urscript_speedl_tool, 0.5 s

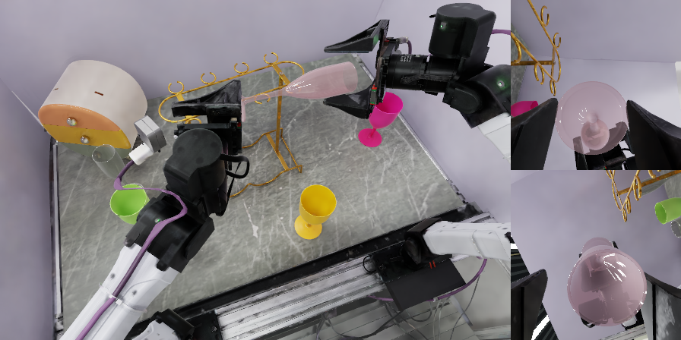R 135 392 430, -89 25 39, 12 93 -35, 91. L -40 402 375, -4 4 100, 3 -100 4, 69. Camera 833, 0 86 51, 100 0 0

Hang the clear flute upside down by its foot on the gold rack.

speedl(in_tool([0.079, -0.004, -0.052, 0.06, 0.26, 0.06]), a=5) # right
rq_move(0) # right
speedl(in_tool([0.018, 0.011, 0.027, -0.01, 0.02, 0.10]), a=5) # left
rq_move(177) # left
